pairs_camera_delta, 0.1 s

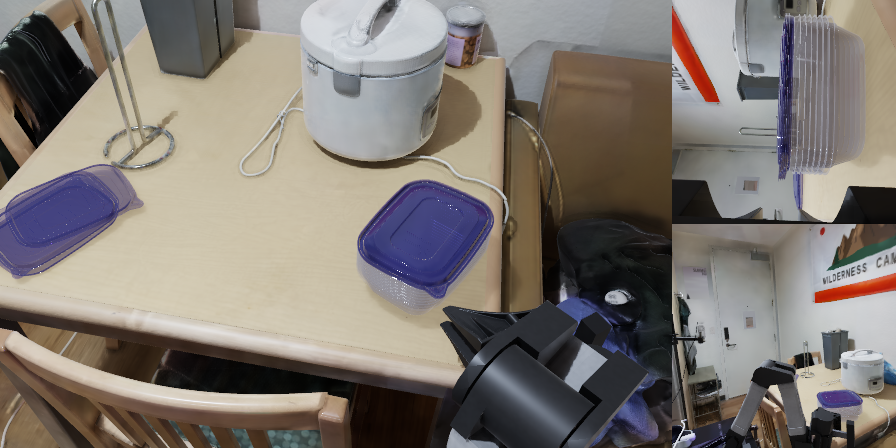R 148 126 786, -46 -62 64, 2 71 70, 30. Camera 753, 0 -70 -72

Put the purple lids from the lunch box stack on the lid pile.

position x=+4 y=-5 z=+6 rotation rx=+0.0 ry=+0.8 rz=+0.9 grip=+1
